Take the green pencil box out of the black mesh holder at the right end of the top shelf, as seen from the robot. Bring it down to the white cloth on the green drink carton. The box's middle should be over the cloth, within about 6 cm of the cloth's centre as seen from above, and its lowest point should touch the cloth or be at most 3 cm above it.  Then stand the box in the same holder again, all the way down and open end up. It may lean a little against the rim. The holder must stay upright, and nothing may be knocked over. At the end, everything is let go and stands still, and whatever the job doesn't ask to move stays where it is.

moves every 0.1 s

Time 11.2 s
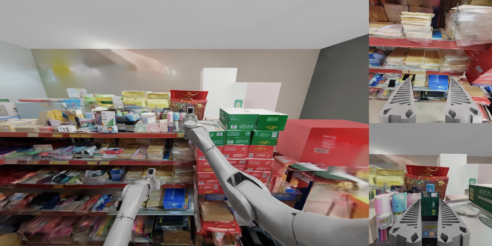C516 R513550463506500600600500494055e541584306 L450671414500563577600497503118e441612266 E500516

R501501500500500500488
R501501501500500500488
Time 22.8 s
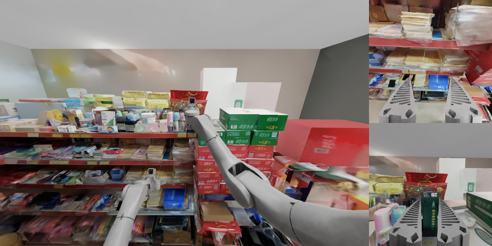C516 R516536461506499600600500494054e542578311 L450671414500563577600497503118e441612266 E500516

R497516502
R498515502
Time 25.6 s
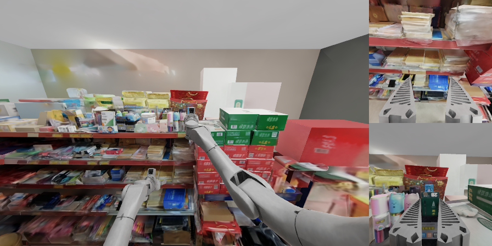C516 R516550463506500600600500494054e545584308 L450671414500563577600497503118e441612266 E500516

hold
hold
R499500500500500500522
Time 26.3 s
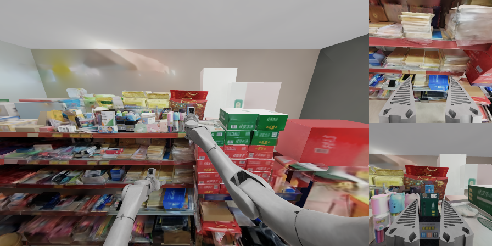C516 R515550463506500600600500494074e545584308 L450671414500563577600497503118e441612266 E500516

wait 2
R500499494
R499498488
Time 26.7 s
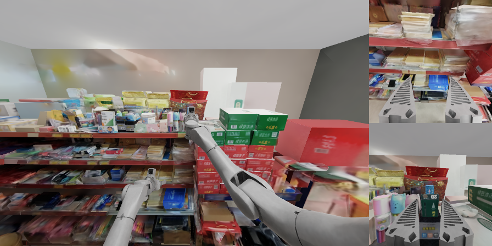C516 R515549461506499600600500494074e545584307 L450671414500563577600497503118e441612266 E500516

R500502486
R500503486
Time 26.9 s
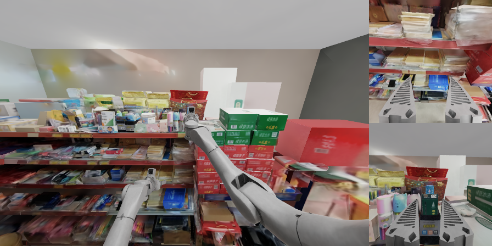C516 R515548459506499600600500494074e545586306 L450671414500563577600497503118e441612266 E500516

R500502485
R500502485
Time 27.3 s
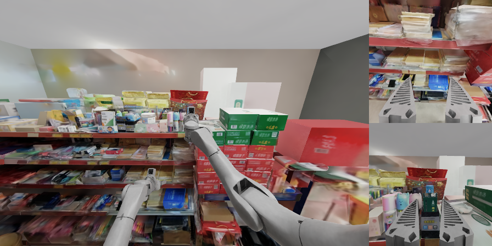C516 R514547453506499600600500494074e545589303 L450671414500563577600497503118e441612266 E500516

R499483467
R498475462e485505488
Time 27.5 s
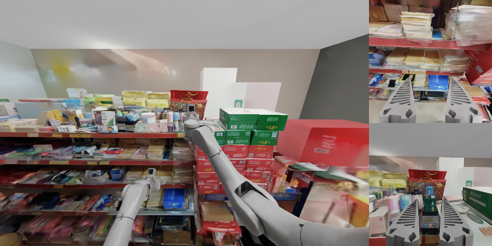C516 R514543446506499600600500494074e544590301 L450671414500563577600497503118e441612266 E500516

R499473463e480502489
R500485478
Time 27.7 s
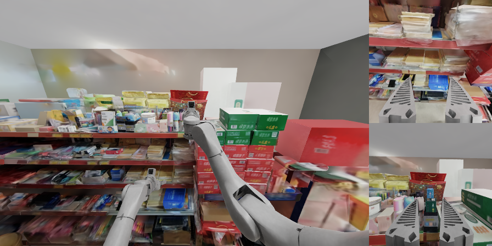C516 R513538439505499600600500495074e541591300 L450671414500563577600497503118e441612266 E500516

R503496493
R505502500
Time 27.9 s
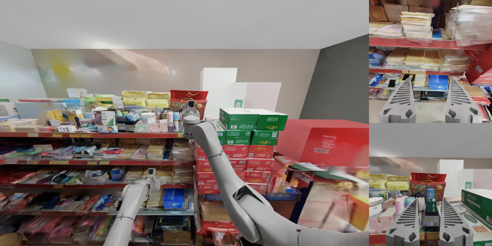C516 R513537438505499600600500495074e540591299 L450671414500563577600497503118e441612266 E500516

R506501501
R503501501
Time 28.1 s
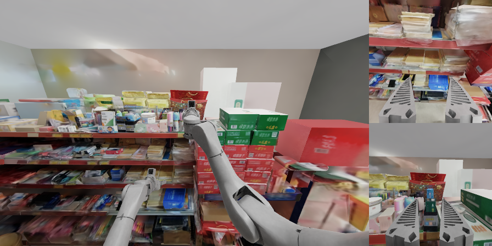C516 R513537438505500600600500495074e540591299 L450671414500563577600497503118e441612266 E500516

R502500501
hold
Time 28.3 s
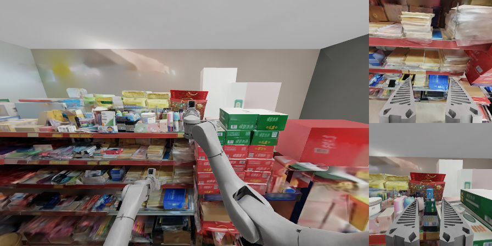C516 R514537438506500600600500494074e540591299 L450671414500563577600497503118e441612266 E500516

hold
hold
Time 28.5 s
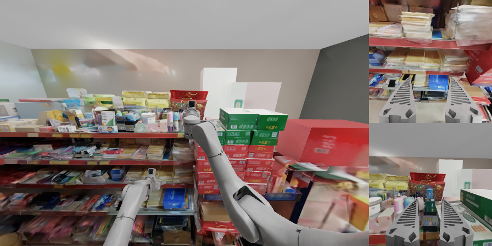C516 R514537438506500600600500494074e540591299 L450671414500563577600497503118e441612266 E500516

hold
hold
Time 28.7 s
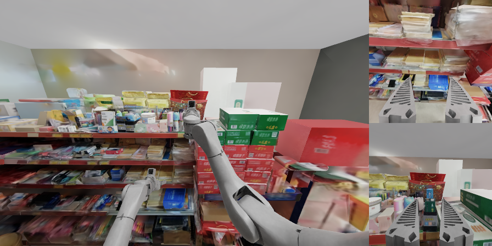C516 R514537438506500600600500494074e540591299 L450671414500563577600497503118e441612266 E500516

hold
hold
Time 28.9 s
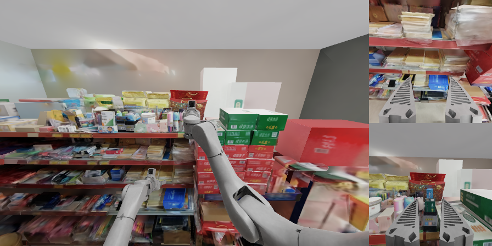C516 R514537438506500600600500494074e540591299 L450671414500563577600497503118e441612266 E500516

hold
hold
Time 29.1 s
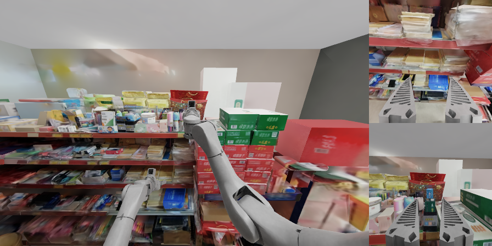C516 R514537438506500600600500494074e540591299 L450671414500563577600497503118e441612266 E500516

hold
hold
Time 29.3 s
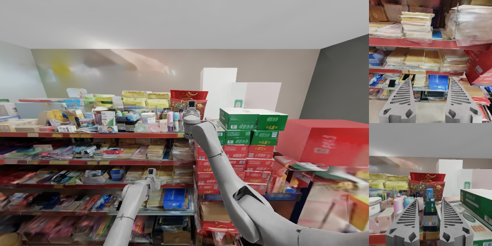C516 R514537438506500600600500494074e540591299 L450671414500563577600497503118e441612266 E500516

done
